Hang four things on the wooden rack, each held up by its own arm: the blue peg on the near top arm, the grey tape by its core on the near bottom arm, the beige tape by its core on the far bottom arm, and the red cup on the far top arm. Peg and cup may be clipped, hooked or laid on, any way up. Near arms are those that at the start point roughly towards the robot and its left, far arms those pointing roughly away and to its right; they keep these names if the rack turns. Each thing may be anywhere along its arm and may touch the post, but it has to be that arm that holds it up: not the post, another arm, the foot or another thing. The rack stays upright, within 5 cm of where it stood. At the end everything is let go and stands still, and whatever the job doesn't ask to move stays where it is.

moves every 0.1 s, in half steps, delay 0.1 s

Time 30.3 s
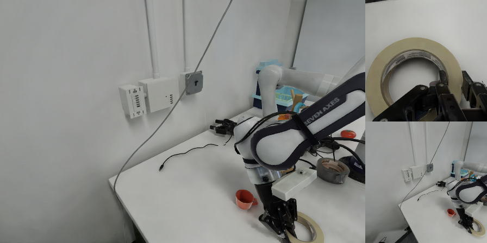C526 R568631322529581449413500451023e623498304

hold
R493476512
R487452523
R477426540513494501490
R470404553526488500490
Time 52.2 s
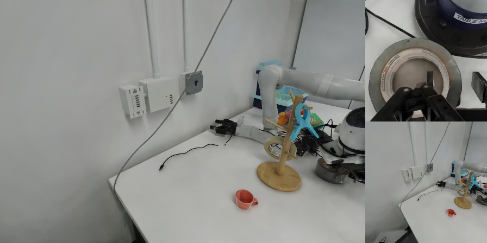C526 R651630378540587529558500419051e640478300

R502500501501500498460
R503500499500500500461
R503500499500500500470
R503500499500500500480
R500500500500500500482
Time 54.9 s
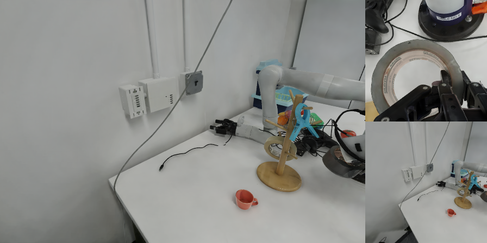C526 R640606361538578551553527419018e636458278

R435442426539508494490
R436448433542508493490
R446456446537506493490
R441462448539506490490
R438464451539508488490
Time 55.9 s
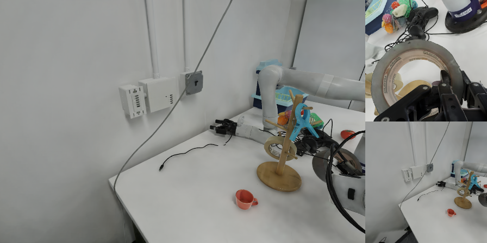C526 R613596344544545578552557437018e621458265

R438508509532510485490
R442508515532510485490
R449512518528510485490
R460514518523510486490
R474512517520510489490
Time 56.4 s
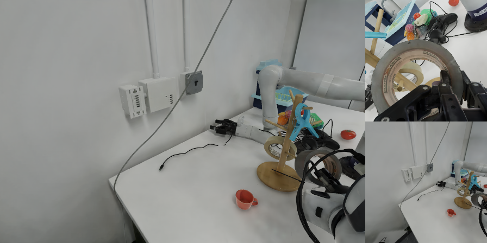C526 R601598347547527584556565448018e607468266

R481506514515510489490
R490502509513510490490
R491498505512510492490
R493496501511508494490
R494496500509508493490
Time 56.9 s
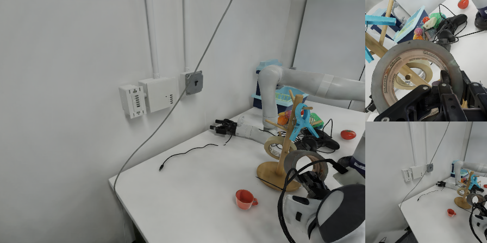C526 R596601351548519586557567453018e600477268

R496494500510508491490
R499492497507508492490
R505492493507510494490
R508490490504510495490
R511488489504510495490
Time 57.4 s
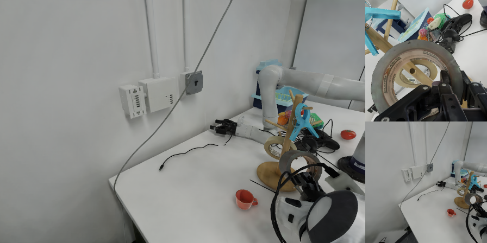C526 R593602352548515586558568455018e598480269

R513486490502508494490
R513486488502508494490
R511488489502506494490
R506492491500504496490
R501494496
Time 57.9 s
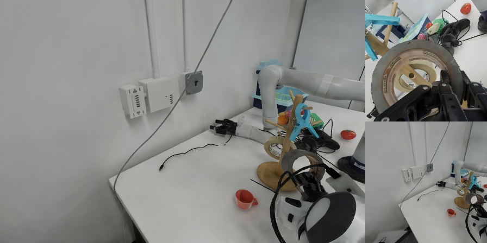C526 R595601351551513585557568455018e598481269

hold
hold
hold
hold
hold
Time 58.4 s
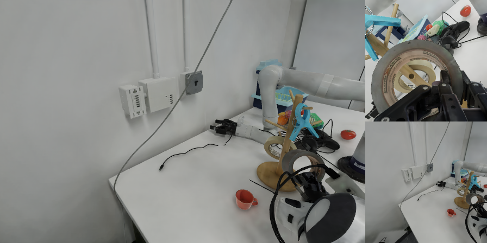C526 R595601351552513585558567454018e597481268

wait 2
R506508517503502499490
R509516536505504498490
R512524550508504497490
R511534558510504497490
R509542558510502496490
R504544555510500496490
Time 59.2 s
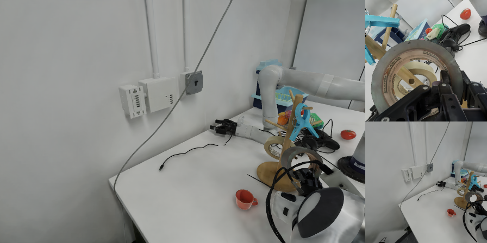C526 R597602356554510583557568454018e596484271

R498536542508498497490
R494534536508496497490
R493530534505494498490
R492526531505494498490
R494524530504494500490
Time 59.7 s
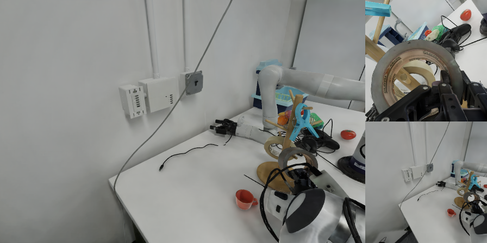C526 R598607362556507582558568455018e594491274

R495524528504494500490
R495524528503494499490
R495522524503494499490
R495522522503494499490
R495522522503492499490
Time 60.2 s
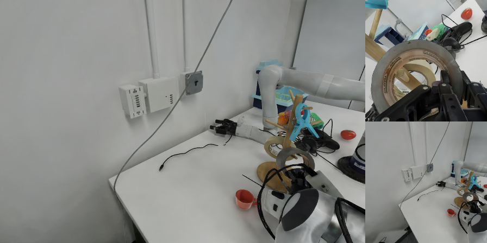C526 R598609365557506582557568455018e594494275

R496520520502492501490
R495516517502492501490
R496514516502494501490
R495514513502494501490
R495514513502494501490
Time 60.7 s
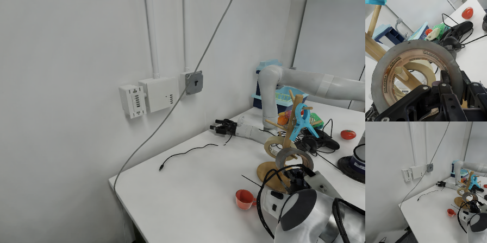C526 R598610366557506582558568455018e593496276

R496514511502494501490
R498514510
R500510506
R499508504
hold
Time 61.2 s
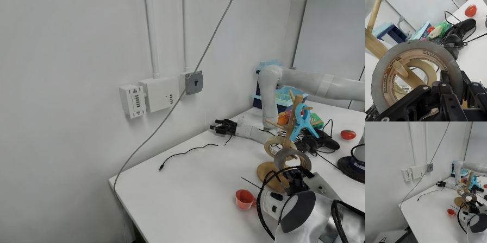C526 R598611367555505584559568457018e593497276

hold
hold
hold
hold
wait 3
R501496498498500499533
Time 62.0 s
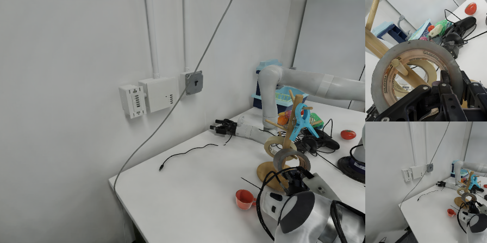C526 R597612367554505584559569458018e593498277

R501496498498500499533
R501496498498500499532
R501496498498500499523
R501498498498500499514
R501498496498500499505
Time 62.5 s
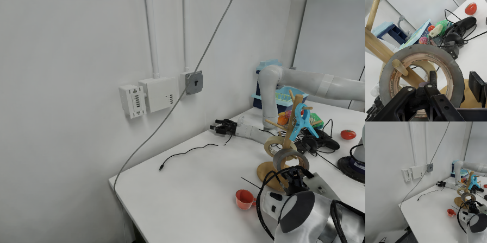C526 R597611367554505584559569458048e593498277

hold
R501500496
R503500497
R503500497
hold
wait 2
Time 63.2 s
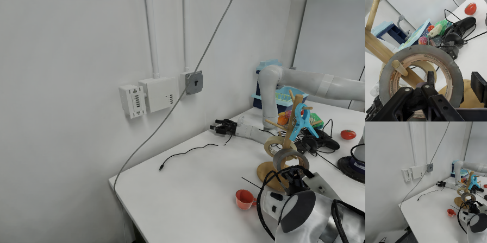C526 R598611367554506584559569457051e593497276

R492496484
R485492468
R477488450
R473484438
R471478422498506499500
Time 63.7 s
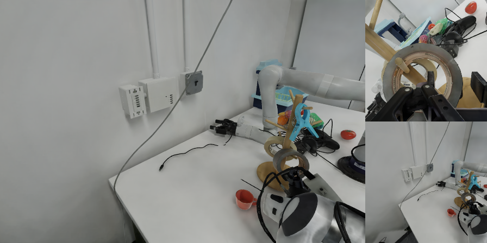C526 R596611364553507584559568457051e593496275

R469472412496508499500
R453468419489514500537
R439466428483518500537
R433466443481520499535
R421468460475520498525
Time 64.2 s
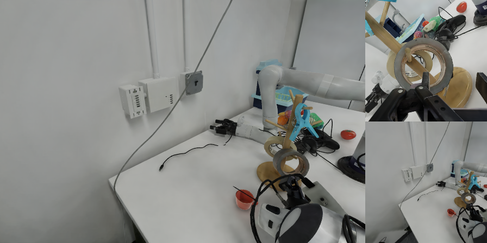C526 R587608351556514582557565450067e592490270

R415474470473520498516
R422482479473520498507
R421490488468520498500
R420498496462520498500
R438502499468518498500
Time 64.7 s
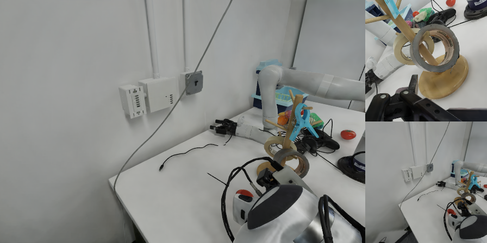C526 R571602346561528574554554436088e594487268

R432508507465516497500
R427516509459516494500
R418530512454514492500
R412540516449514492500
R418556516450512491500
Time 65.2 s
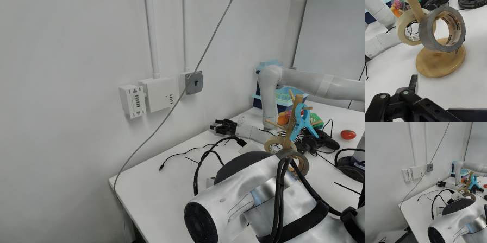C526 R556599348564543564552536423088e594489271

R432568514454512490500
R447572509461512491500
R464576505467512491500
R478574502473512491500
R487568499477512493500
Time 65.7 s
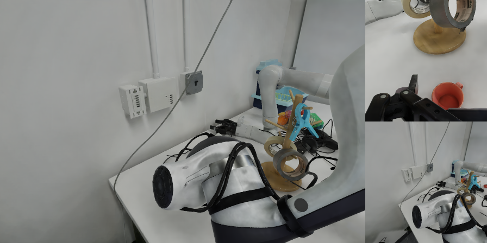C526 R545605352566554552554515417088e591502276

R493560495481512494500
R496552494483512495500
R499548491484512496500
R501546492484512496500
R502546490484512496500
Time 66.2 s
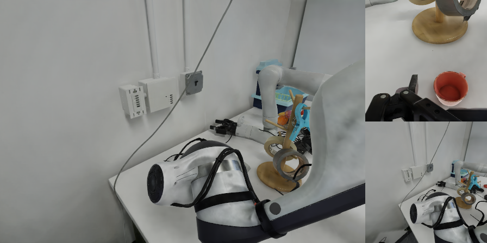C526 R542611354567556548554507416088e589511277

R504542489486512497500
R507538488488512497500
R510532487490512498500
R512528486493512497500
R512526486493512497500
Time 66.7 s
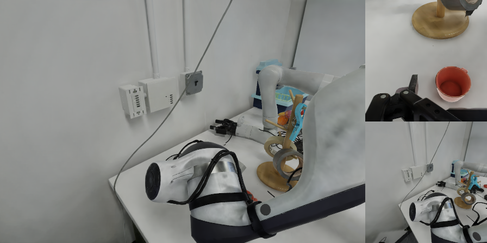C526 R541613355568558546554503416088e589517277

R513526484494512498500
R509524489496510500500
R501514496497506501500
R497502503
R494492504
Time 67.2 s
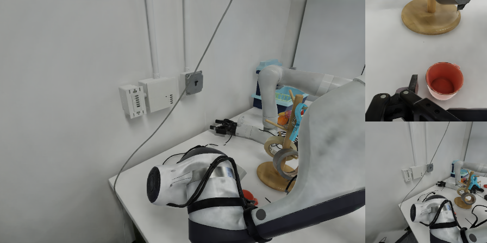C526 R543617352571558541551499414088e589520278

R494490504
R496492500
R498496499
hold
hold
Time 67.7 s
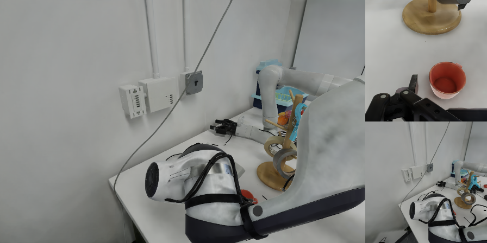C526 R542616353570559540550500413088e589522278

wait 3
R514520503
R522538509
R523540512
R524546516
R520546521
R517542522505498504500
R513538520507498505500
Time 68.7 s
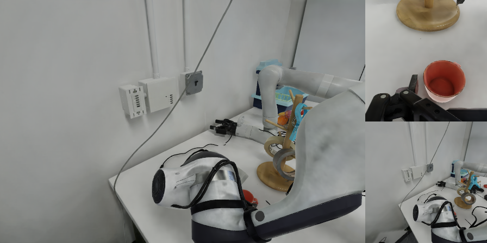C526 R546623353572558538549497413088e589524279

R511532520507498505500
R508528518507498503500
R506524517507498503500
R504520517507498503500
R503520519507498505500
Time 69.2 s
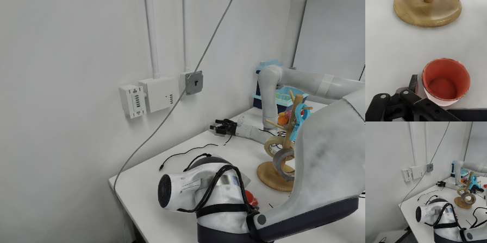C526 R549627354572558538549496413088e590526280

R503520520507498505500
R503518520507498505500
R501516518507498503500
R500512517507498503500
R496510516507498503500
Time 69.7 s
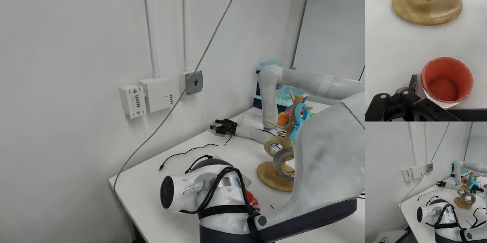C526 R550629354572558538549496413088e590527280

R495508517509498506500
R493506517509498506500
R496504516507498503500
R498502510506498500460
R500502506504498500460
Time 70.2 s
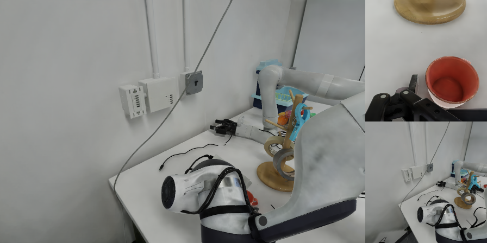C526 R549630356571559539549499413087e590527281

R497500501502498501460
R498500499500498500460
R498498499500500500460
R501496498501500498460
R501498498500500500460
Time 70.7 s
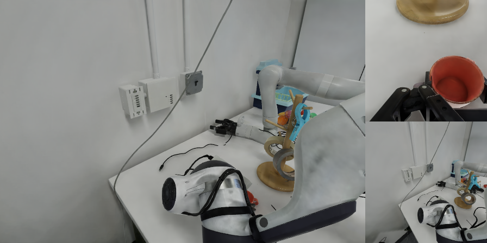C526 R549631357570559541550500413056e590527281

R501498498500500500460
hold
hold
hold
hold
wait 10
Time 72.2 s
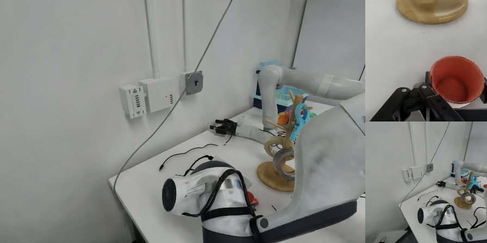C526 R549631356570558541550500413056e590527280

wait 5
R500474500502502501490
R500446500504502501490
R503410519517506505490
R508382538529510509490
R515368554540514514490
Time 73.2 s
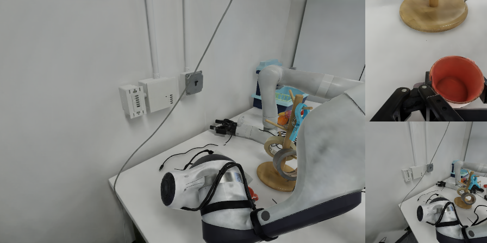C526 R549624358570558542548506413056e591521281

R520364562545514516490
R521372560546514519490
R520380558548514519490
R519388555547514521490
R515392554547512521490
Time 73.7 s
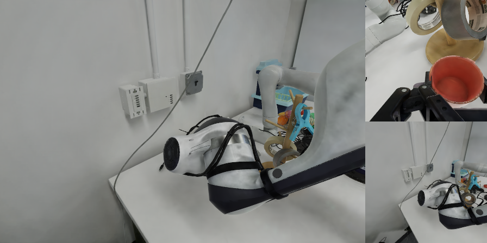C526 R551599370569552550536536414056e593505281

R513396553547512523490
R511398552547514523490
R511400552545514522490
R511402554545516522490
R512406555547516523490
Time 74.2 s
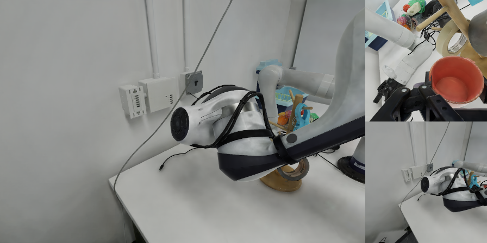C526 R555580381567547557519564425056e596495280

R514408557547516523490
R515412558547516523490
R517414559545518522490
R521418560545518522490
R521420565545520522490
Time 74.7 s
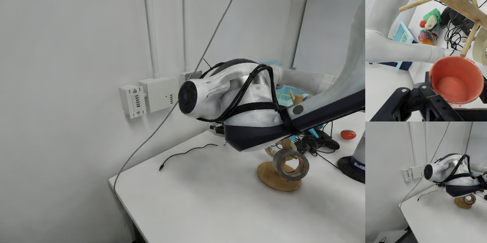C526 R561563392569540560499584445056e599490280

R526426569546520521490
R531430573546522521490
R537442573544522520490
R542450573542522519490
R526468558533516513490
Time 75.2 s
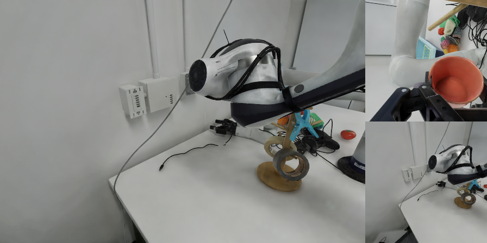C526 R571550403573534560480594472056e601489282

R528476559534516512490
R530480560534516512490
R521484554531514508490
R531486556531516508490
R540486557533518509490
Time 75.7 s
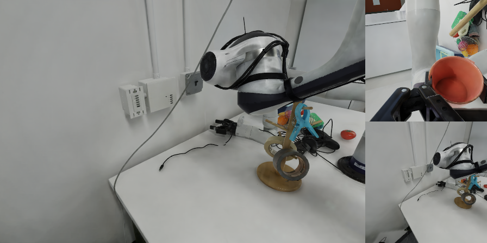C526 R582544413577530557468595493056e604490286

R536488551531516508490
R547498545532516506490
R549506535532516506490
R547512528530514506490
R529512520523510503490
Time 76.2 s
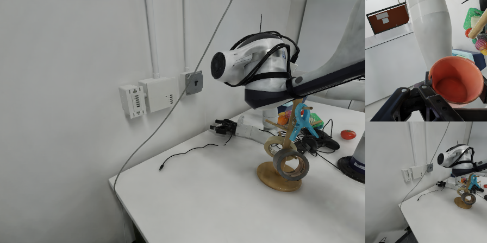C526 R594542420581525552462591515056e606493290

R514518503519508501490
R504522491517506500490
R499526482515504500490
R497524480513504499490
R496516479510504496490
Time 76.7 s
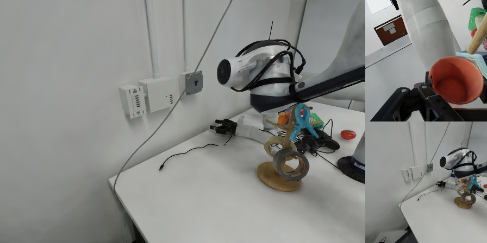C526 R601546420584523549459587528056e607494291

R493510480510502496490
R493506480509502495490
R493504480509502495490
R493502480508502497490
R490498481506502496490
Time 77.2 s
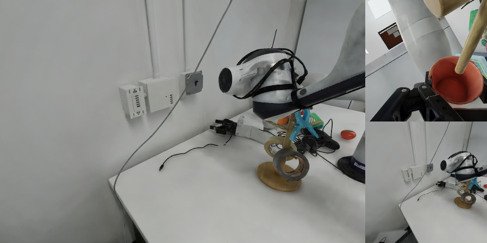C526 R603550418585522548459585534056e606494290

R487494484504502495490
R486490486502500494490
R484490487500500494490
R483490489500498494490
R483490489500498494490
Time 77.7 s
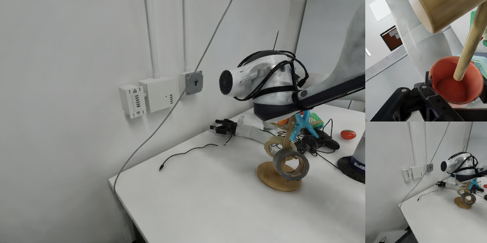C526 R603550417585521548459584537056e606494290

R484492491
R490496494
R494500498
hold
R503502503
